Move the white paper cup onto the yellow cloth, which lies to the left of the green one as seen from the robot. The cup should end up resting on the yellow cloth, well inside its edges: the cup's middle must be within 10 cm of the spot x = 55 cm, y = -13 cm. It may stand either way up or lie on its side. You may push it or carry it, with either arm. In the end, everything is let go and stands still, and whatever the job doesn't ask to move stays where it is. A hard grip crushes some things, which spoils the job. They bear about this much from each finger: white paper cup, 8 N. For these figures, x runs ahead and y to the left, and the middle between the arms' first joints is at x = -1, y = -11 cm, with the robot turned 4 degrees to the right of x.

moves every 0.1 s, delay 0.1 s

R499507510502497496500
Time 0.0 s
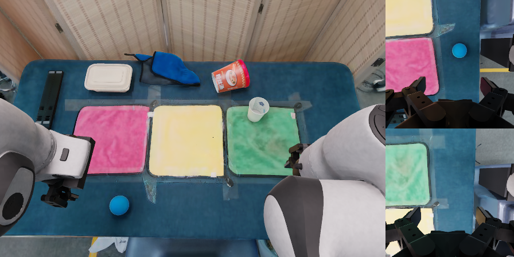C566 R550644276500600501495501400085e545562157 L428645283498600501491501400085e419562163

R498514520503493492500
R496523531504490488500
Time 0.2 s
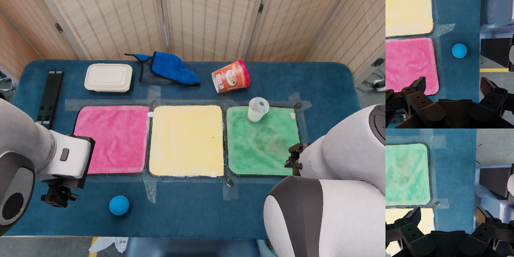C566 R550644278502600504496504400085e545562157 L428645283498600501491501400085e419562163

R495533538504487485500
R495534535503488486500
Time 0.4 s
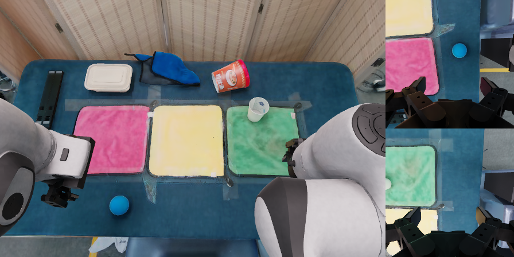C566 R550646283508599507502507400085e544561160 L428645283498600501491501400085e419562163

R495537536502488486500
R496536538503489485500
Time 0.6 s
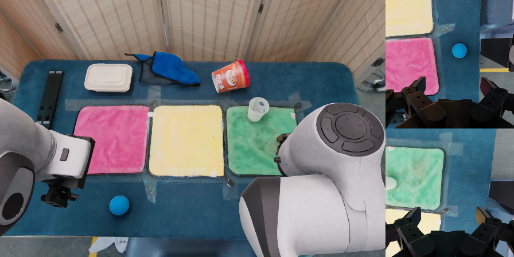C566 R549651288514599510509509401085e544558166 L428645283498600501491501400085e419562163

R497532535503490486500
R497532537503490486500
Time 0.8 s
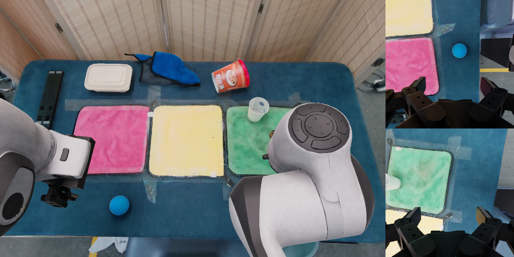C566 R548655293521597513516510402085e543557171 L428645283498600501491501400085e419562163

R498532539504490486500
R499528537504491487500
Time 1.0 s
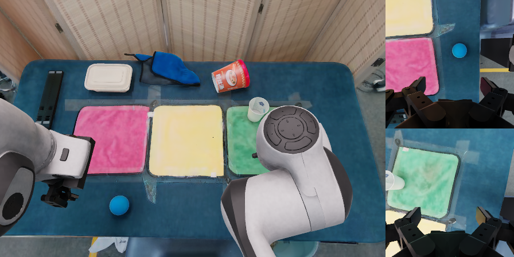C566 R547659297527595517522511403085e542555177 L428645283498600501491501400085e419562163

R497530540504490487500
R496531543504489487500
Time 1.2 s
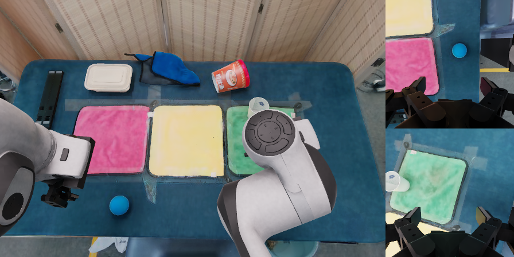C566 R547662302532592521527512404085e541555183 L428645283498600501491501400085e419562163

R496529540503490488500
R494532542503490489500
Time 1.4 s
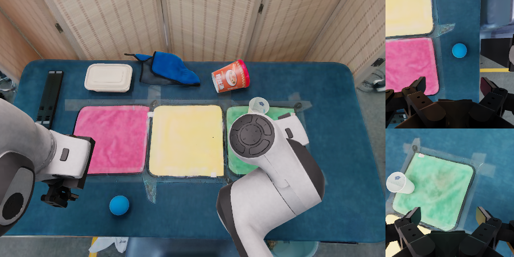C566 R547666307538589525534512407085e540554189 L428645283498600501491501400085e419562163

R494533544504490488500
R494530541504491490500
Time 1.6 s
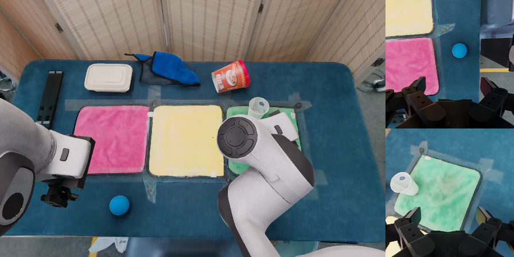C566 R547669312543585529539511409085e541554196 L428645283498600501491501400085e419562163

R492533543504490490500
R492534545504489489500
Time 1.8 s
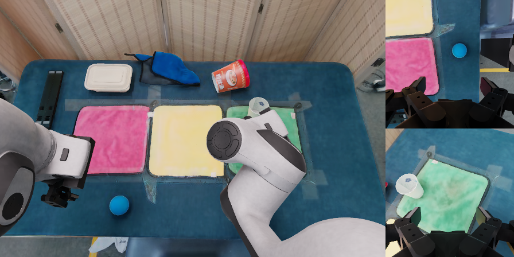C566 R546672317547582533544511411085e541555204 L428645283498600501491501400085e419562163

R492531541503490490500
R493533542503490490500
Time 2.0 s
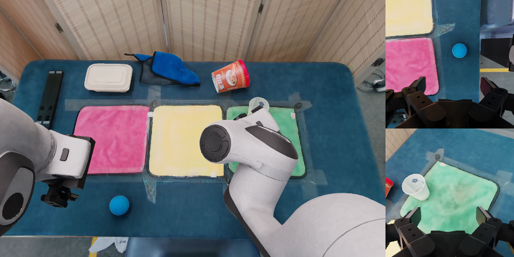C566 R545676322549578538551510414085e543556211 L428645283498600501491501400085e419562163

R493533544503490488500
R494530541504491489500
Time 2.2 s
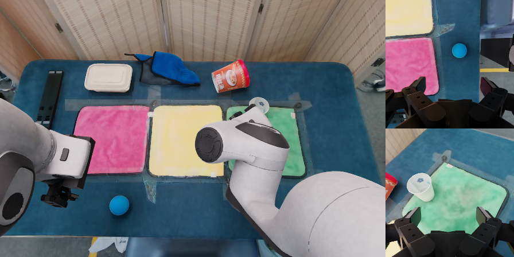C566 R545681329552573543557508418085e545558220 L428645283498600501491501400085e419562163

R492530539504491489500
R490528536504491489500
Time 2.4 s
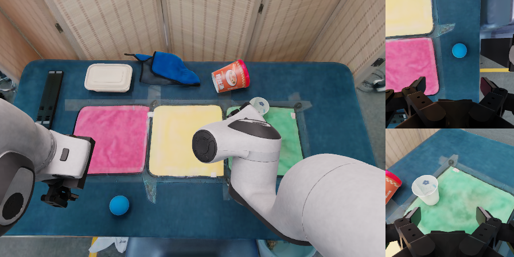C566 R545683333554571546560507420085e545560225 L428645283498600501491501400085e419562163

R491525533504492490500
R492522529503493491500
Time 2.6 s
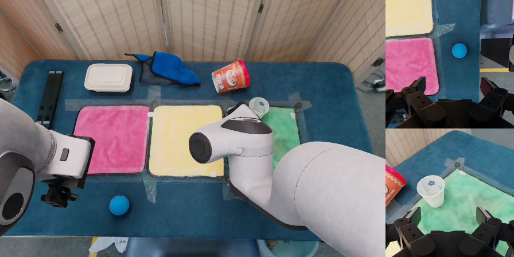C566 R544686337555567550564505423085e546563230 L428645283498600501491501400085e419562163

R494517522503496494500
R496514519503496495500
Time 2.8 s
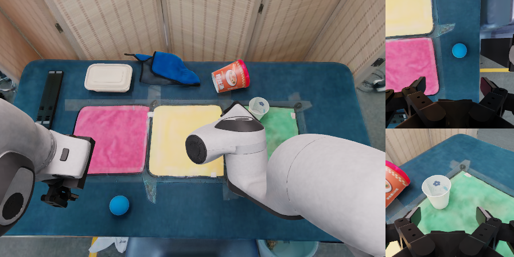C566 R543689340556565552566503425085e546565234 L428645283498600501491501400085e419562163

R497512517503496495500
R498511515502496495500
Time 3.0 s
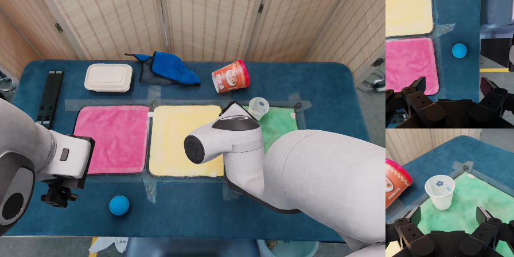C566 R543690342556563554568503426085e546566236 L428645283498600501491501400085e419562163

R498511514502497495500
R498512514502497496500
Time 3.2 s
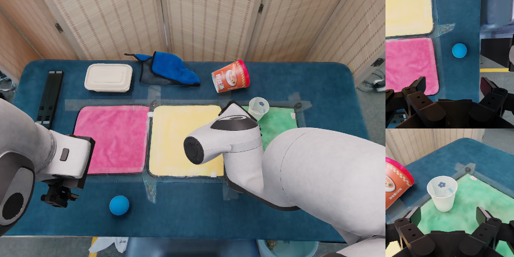C566 R543690343557562555569501427085e546567238 L428645283498600501491501400085e419562163

R497512514503497496500
R497512514503497496500
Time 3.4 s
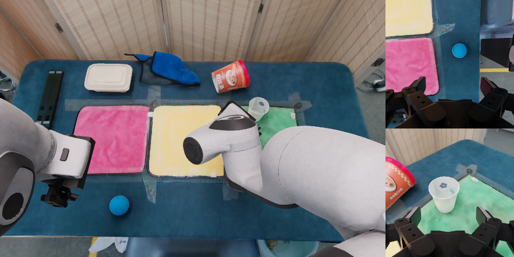C566 R543691344557560556570501428085e546568239 L428645283498600501491501400085e419562163

R498511511502498497500
R498509509502498498500
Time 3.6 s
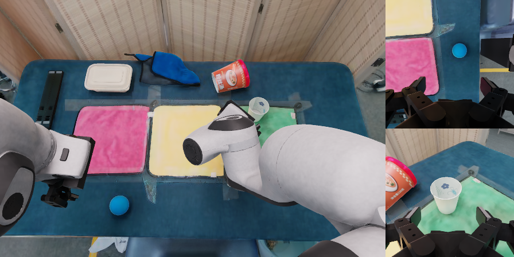C566 R542692345557559557570500429085e546569240 L428645283498600501491501400085e419562163

R498507508
R499506506
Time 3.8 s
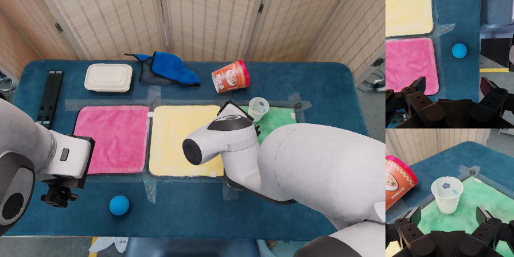C566 R542692346557559557571500429085e546569241 L428645283498600501491501400085e419562163

R499505506
R498505505
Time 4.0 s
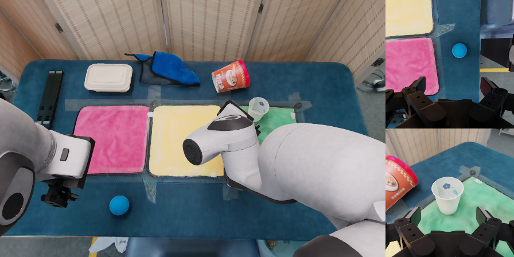C566 R542692346557558558571500430085e546569241 L428645283498600501491501400085e419562163

R498506504
R499505503
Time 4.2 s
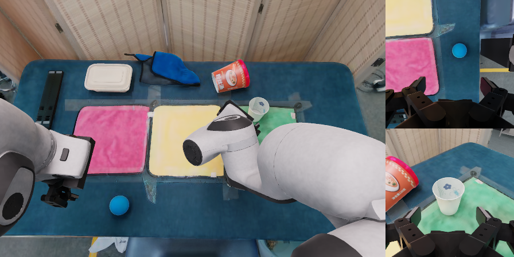C566 R542693347557558558571500430085e545570242 L428645283498600501491501400085e419562163

R499503502
hold
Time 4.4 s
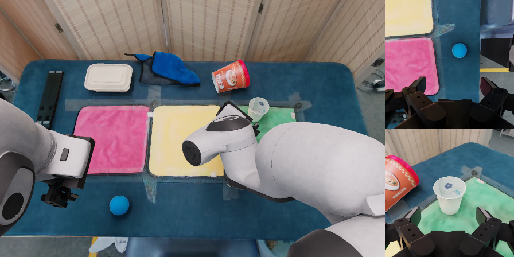C566 R542694347557558559571500430085e545570243 L428645283498600501491501400085e419562163

hold
R501498500
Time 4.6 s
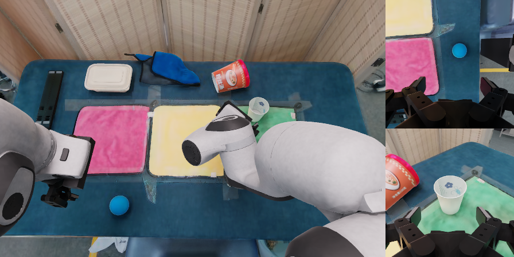C566 R542694347557558559571500430085e545571243 L428645283498600501491501400085e419562163

R501498499
R501498499
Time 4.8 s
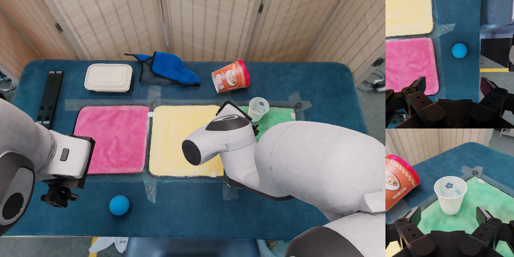C566 R542694347557557559571500430085e545571243 L428645283498600501491501400085e419562163

R501498499
R500498499
R500498499
R500498499
R500498499
R500498499
R500498499
R500498499
R500498499
R500498499
R500498499
R504509501
R507520503
R512533508
R516546512
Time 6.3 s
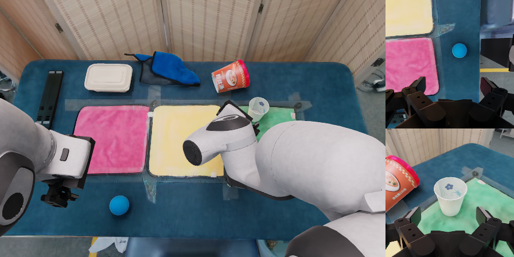C566 R543695348557556560572500431085e546571244 L428645283498600501491501400085e419562163

R514546513
R516546521
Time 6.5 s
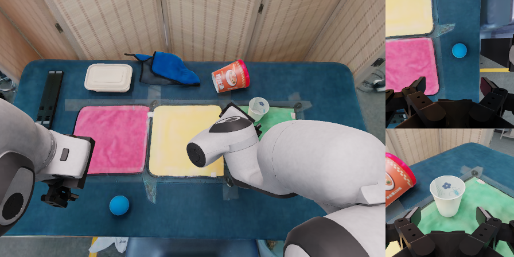C566 R546700348557556559572500431085e546574247 L428645283498600501491501400085e419562163

R518544528
R519536531
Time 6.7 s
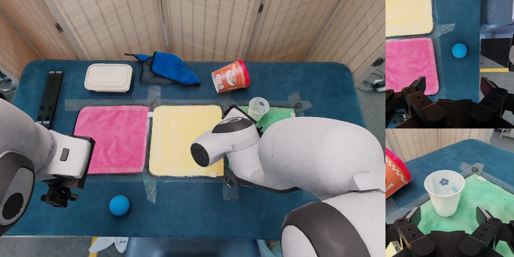C566 R549705351558556559572499430085e547577250 L428645283498600501491501400085e419562163

R520531531
R515524525
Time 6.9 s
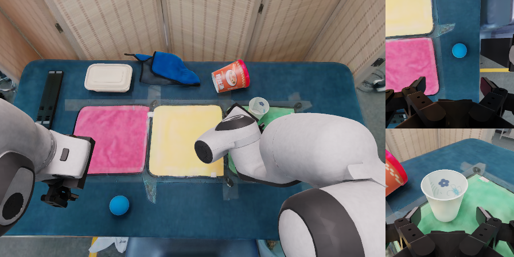C566 R552708355559555559571499430085e548580253 L428645283498600501491501400085e419562163

R511519520
R506516514
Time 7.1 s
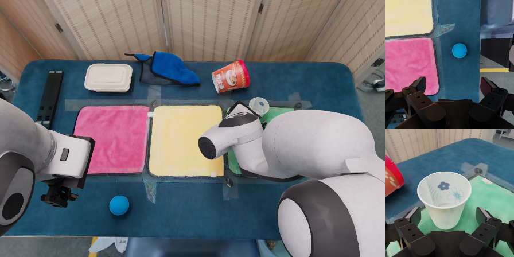C566 R555709357559555559571500430085e549582255 L428645283498600501491501400085e419562163

R503514510
R501513507498499502481
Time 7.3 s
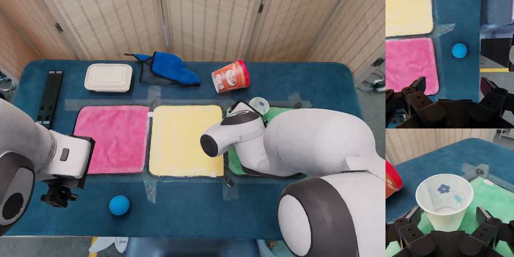C566 R555709358559555559571500429085e549583256 L428645283498600501491501400085e419562163

R501513506498499502481
R501514505497499502481
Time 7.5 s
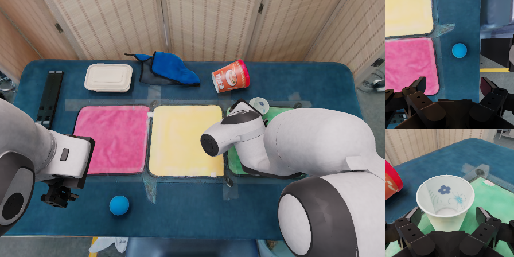C566 R555709359559555559571501429070e550583256 L428645283498600501491501400085e419562163

R501514505497499502500
R501514504497499502500
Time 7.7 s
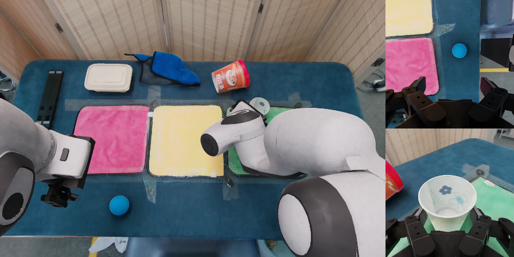C566 R555709359558555559571501429066e550583256 L428645283498600501491501400085e419562163

R501514504497499501500
R501513504
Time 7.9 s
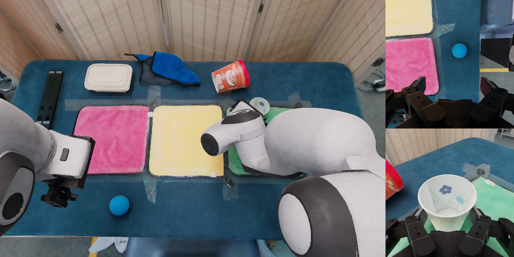C566 R555710359558556559571500430066e550584256 L428645283498600501491501400085e419562163

R500510504
R499506503
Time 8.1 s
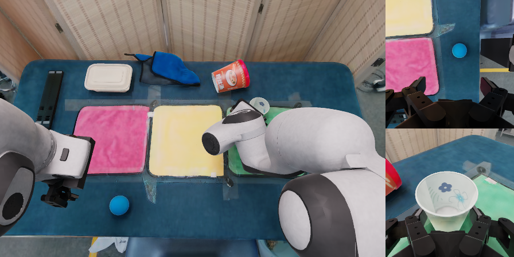C566 R556712360558557558571500430066e550585257 L428645283498600501491501400085e419562163

R498501501
R498498500
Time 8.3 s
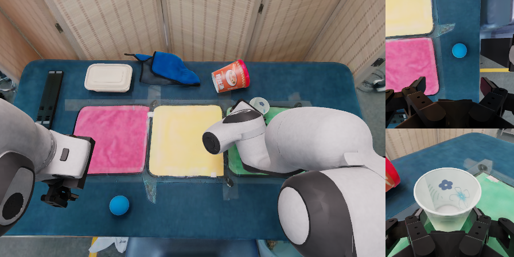C566 R556713360558558558571499430066e551586258 L428645283498600501491501400085e419562163

R499491499
R499487499
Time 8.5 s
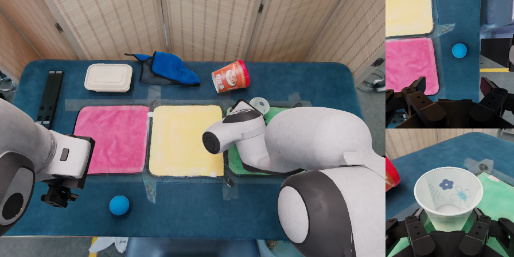C566 R556713360557558558571499430066e551586258 L428645283498600501491501400085e419562163

R499481498
R500475497
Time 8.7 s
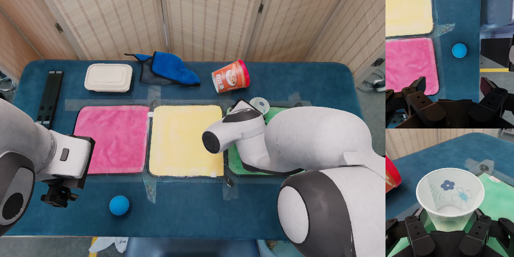C566 R556713361557558558572499430066e551586258 L428645283498600501491501400085e419562163

R500468495
R501462493
